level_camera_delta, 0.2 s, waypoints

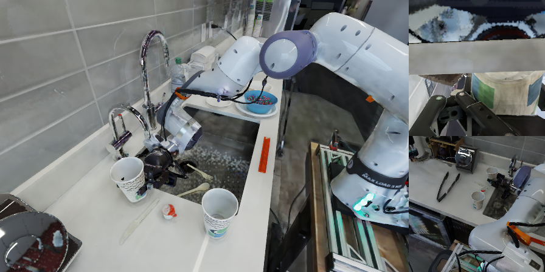R -182 462 351, -37 -16 -91, 93 -6 -37, 72. Camera 692, 4 61 79, 100 -6 0

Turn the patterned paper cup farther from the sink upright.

R498512502501496505499
